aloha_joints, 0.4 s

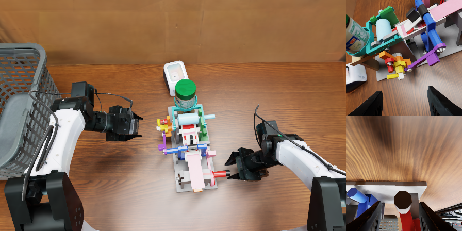R joints 1 93 48 -47 -36 85, 243 -150 59, -3 58 -82, -100 -6 -1, 43. L joints 6 100 78 -61 53 107, 349 147 194, 15 -79 -60, -93 9 -36, 48. Camera 20 36 866, 48 0 -88, -2 -100 -1
[0.107, 1.747, 1.369, -1.066, 0.926, 1.869, 0.49, 0.009, 1.631, 0.832, -0.828, -0.626, 1.478, 0.44]

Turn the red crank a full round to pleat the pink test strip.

[0.107, 1.747, 1.369, -1.066, 0.926, 1.869, 0.49, 0.055, 1.661, 0.803, -0.760, -0.625, 1.510, 0.43]
